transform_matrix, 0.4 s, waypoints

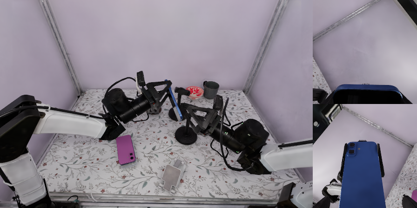R 230 -92 287, 50 82 29, 54 -4 -84, 93. L 303 -21 340, 47 -83 30, -54 0 84, 71. Camera -174 4 668, 76 3 -64, 2 -100 -2
right matrix: 0.678 0.543 0.496 0.230 -0.571 -0.036 0.820 -0.092 0.463 -0.839 0.285 0.287; gripper: 0.093
left matrix: 0.702 -0.538 0.466 0.303 0.554 0.001 -0.833 -0.021 0.448 0.843 0.298 0.340; gripper: 0.071

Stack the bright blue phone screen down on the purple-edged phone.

right matrix: 0.677 0.546 0.493 0.232 -0.571 -0.032 0.820 -0.089 0.464 -0.837 0.291 0.291; gripper: 0.094
left matrix: 0.702 -0.538 0.466 0.304 0.554 0.001 -0.833 -0.021 0.448 0.843 0.298 0.340; gripper: 0.054
